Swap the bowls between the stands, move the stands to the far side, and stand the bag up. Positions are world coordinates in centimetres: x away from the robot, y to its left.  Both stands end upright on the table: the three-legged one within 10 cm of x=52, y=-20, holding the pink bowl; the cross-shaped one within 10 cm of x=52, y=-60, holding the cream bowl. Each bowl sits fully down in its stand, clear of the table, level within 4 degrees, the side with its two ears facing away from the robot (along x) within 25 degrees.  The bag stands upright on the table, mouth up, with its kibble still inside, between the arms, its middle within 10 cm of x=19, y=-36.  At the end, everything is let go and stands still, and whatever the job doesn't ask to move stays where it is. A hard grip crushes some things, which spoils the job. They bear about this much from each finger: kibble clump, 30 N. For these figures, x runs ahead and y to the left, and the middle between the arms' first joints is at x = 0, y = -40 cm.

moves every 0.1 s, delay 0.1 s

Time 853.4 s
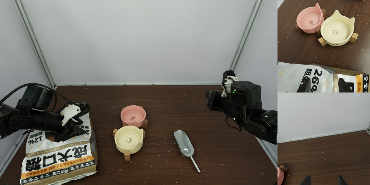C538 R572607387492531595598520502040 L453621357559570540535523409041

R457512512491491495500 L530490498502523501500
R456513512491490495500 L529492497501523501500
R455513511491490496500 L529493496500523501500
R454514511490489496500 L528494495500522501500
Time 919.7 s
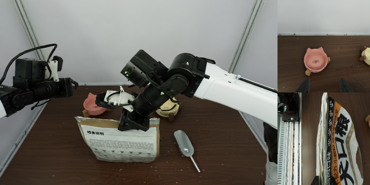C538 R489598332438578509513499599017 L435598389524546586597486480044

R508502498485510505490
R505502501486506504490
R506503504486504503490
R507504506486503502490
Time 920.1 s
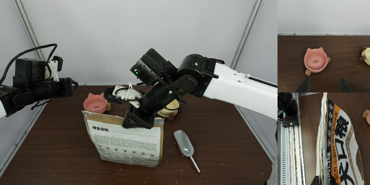C538 R490597335435575509520506598017 L435598389524546586597486480044

R506504505488501501490
R504505503489500500490
R503505498491500500490
R503505498492499499490
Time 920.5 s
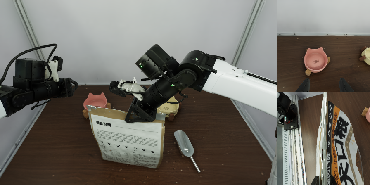C538 R491597340433574506522513597017 L435598389524546586597486480044

R503505498492499499490
R504506500492499499490
R503506500491499499490
R503506498491499499490
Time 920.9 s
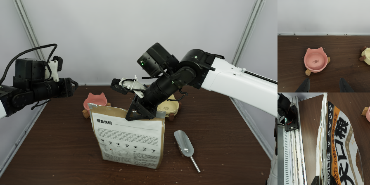C538 R492597342432573504522515596017 L435598389524546586597486480044

R503506495492499498490
R502506493494499498490
R503506493494499497490
R502506492495499497490
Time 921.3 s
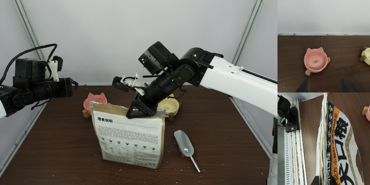C538 R492597343432573503522517596017 L435598389524546586597486480044

R502506492495499497490
R503505491495499498490
R503505491496499498490
R503505492496499498490
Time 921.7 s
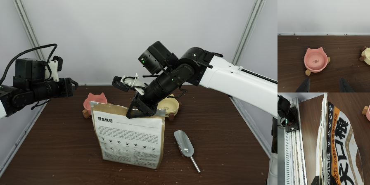C538 R492597344432573502522518596017 L435598389524546586597486480044

R503505492496499498490
R503505492496499498490
R502505492496499498490
R502504493496499498490
R501504493496499499490
R501504493496499499490
R501504494497499499490
R501504494497499499540
R501504494497499499540
R501503495498499499535
R499502503
R499502505503501499500
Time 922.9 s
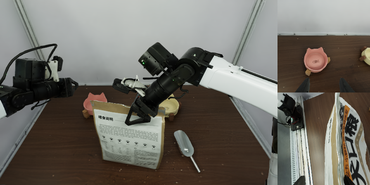C538 R493597340432573496521524595056 L435598389524546586597486480044

R499502506504501499500
R499502506504501499500
R503497507504501499500
R508492507505501499500
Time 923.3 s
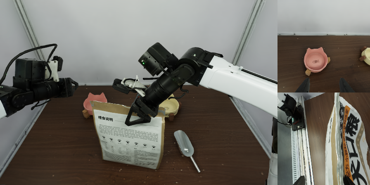C538 R493597340432573495520525595056 L435598389524546586597486480044

R516482508505501499500
R523472510506502500500
R531458514508502502500
R536447518511502506500
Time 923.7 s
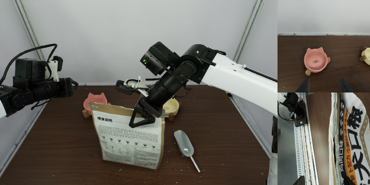C538 R498596338436576491522529593056 L435598389524546586597486480044

R532440520514501512500
R525436522519501518500
R516437527522501520500
R509439530523501520500
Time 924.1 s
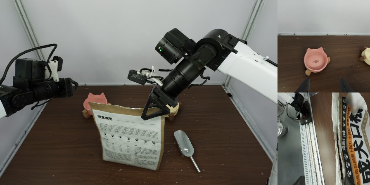C538 R506584337432572490520532593056 L435598389524546586597486480044

R502453530521502516500
R498464529520502513500
R498473527518503510500
R498475526518503509500
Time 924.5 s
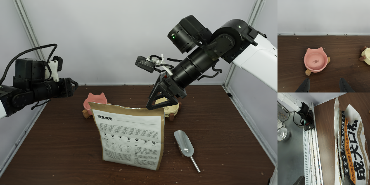C538 R507579337427568490516531594056 L435598389524546586597486480044

R498476527519503509500
R498476528519504509500
R498476526518504508500
R498478522516504507500
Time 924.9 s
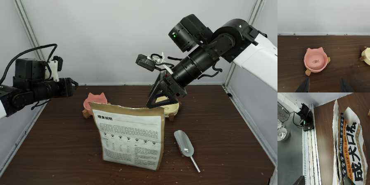C538 R507577340425566494516527595056 L435598389524546586597486480044

R497482516513503506500
R497489512508503504500
R497495508504502502500
R497501505
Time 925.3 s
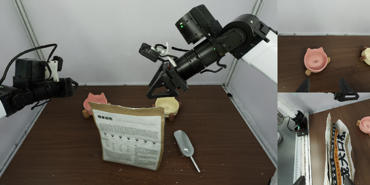C538 R507572344422562503516517597056 L435598389524546586597486480044

R498503503
R498504501
R498504500
R498504500
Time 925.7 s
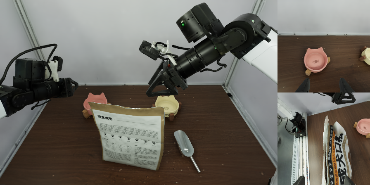C538 R507571344421561504517515597056 L435598389524546586597486480044

R498505500
R498505500
R499505499
R499504499
R500503498
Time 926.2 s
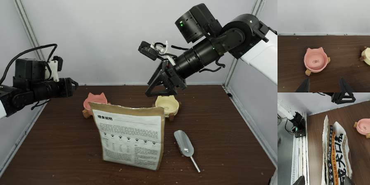C538 R507572345422562504517516597056 L435598389524546586597486480044

R500501498
R501501498
R501501498
R501501498
R501501498
R501501498
R501501498
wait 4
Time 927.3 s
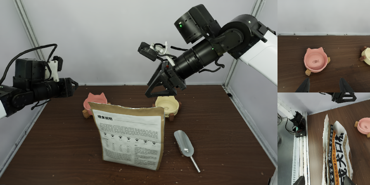C538 R507572344422562503517517597056 L435598389524546586597486480044

hold
hold
hold
hold
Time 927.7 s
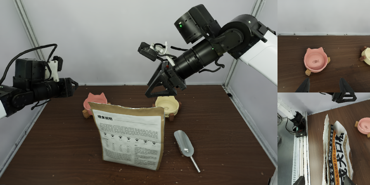C538 R507572344422562503517517597056 L435598389524546586597486480044

done
